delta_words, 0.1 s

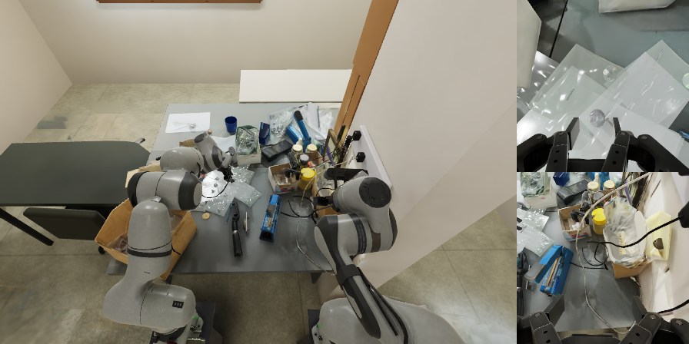R 266 743 463, 4 88 48, 100 -1 -6, 88. L -148 1081 844, 34 94 7, 21 0 -98, 48. Camera 1127, 0 77 63, 100 0 0

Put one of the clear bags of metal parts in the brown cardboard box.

L right 3 down 6 away 2 tipaway 0 close 1
